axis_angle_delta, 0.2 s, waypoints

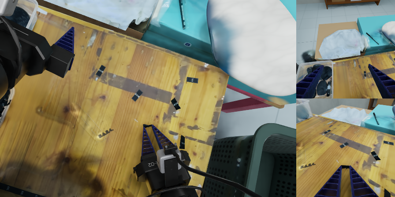R 329 -41 19, 75 47 -47, 53 -85 0, 19. L 432 216 237, 79 -13 -60, -15 -99 1, 103. Camera 281 89 704, 17 -15 -97, 28 -94 19

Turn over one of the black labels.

right position: 0.0 0.0 -0.1; rotation: -0.72 0.69 -0.02 0.1; gripper: 2.9
